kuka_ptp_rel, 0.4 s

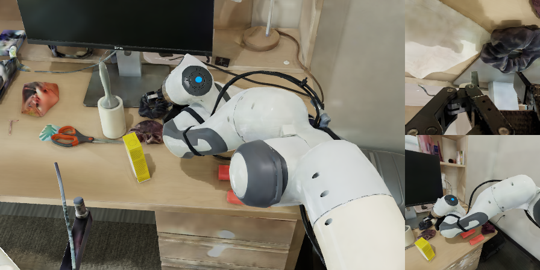R joints 6 79 12 -50 -36 175 25, 896 230 65, 70 18 -69, -23 97 2, 47. Camera -137 266 936, 70 -10 -71, -14 -99 0

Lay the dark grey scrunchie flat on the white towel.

PTP_REL {A1 0.47, A2 -0.17, A3 -1.04, A4 -0.18, A5 0.16, A6 0.40, A7 0.87}
